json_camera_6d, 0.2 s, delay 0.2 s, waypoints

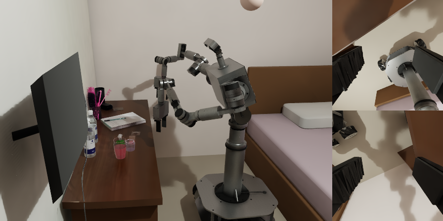R -31 -112 2364, -7 89 46, -94 -22 28, 72. L -31 111 1899, 1 94 35, 42 -32 85, 72. Base. Camera 848, 0 -94 -34
{"right": {"position": [-0.031, -0.112, 2.364], "rotation": [-0.344, 0.407, -0.846, -0.936, -0.219, 0.276], "gripper": 0.072}, "left": {"position": [-0.031, 0.111, 1.899], "rotation": [-0.909, -0.140, 0.391, 0.416, -0.320, 0.851], "gripper": 0.072}, "base": [0.000, 0.000, 0.000]}

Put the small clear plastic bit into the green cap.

{"right": {"position": [-0.031, -0.112, 2.364], "rotation": [-0.343, 0.407, -0.847, -0.936, -0.219, 0.274], "gripper": 0.072}, "left": {"position": [-0.031, 0.111, 1.899], "rotation": [-0.909, -0.140, 0.392, 0.416, -0.320, 0.851], "gripper": 0.072}, "base": [0.019, 0.003, 0.000]}
